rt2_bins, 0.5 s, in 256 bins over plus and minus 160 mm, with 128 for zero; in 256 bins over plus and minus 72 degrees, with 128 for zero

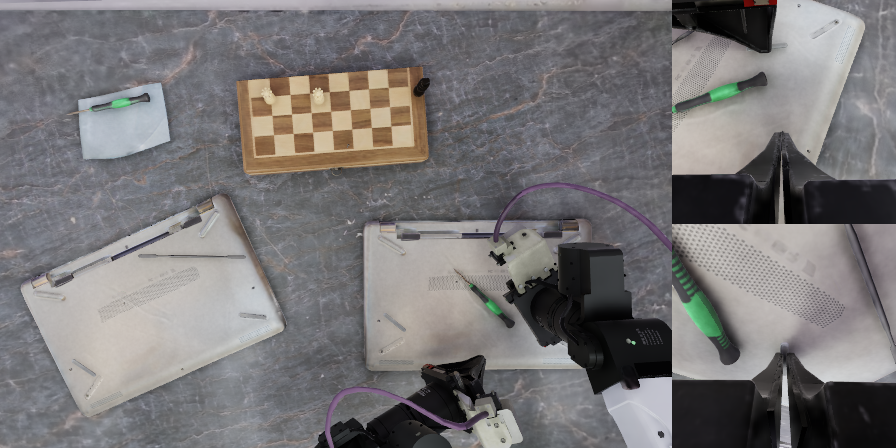R 302 -297 34, 5 4 -100, 55 -83 0, 4. L 233 -205 68, 39 -86 -34, -91 -41 0, 0. Camera 457 5 739, -3 0 -100, 0 -100 0

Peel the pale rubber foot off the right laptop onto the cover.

0 128 128 128 128 128 128 180 127 128 128 128 128 128 255
